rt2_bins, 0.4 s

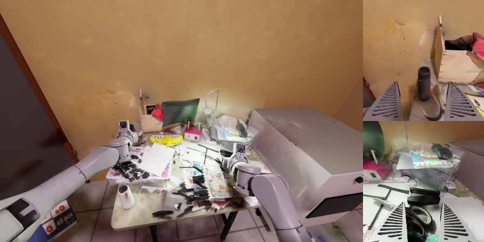R 595 -224 57, 78 -16 -61, -20 -98 0, 88. L 749 352 93, 87 23 -43, 25 -97 0, 119. Base. Camera 49 31 648, 83 1 -55, 3 -100 2

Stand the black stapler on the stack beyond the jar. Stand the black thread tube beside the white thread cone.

0 139 126 119 127 127 128 0 138 130 124 128 128 128 0 128 128 128
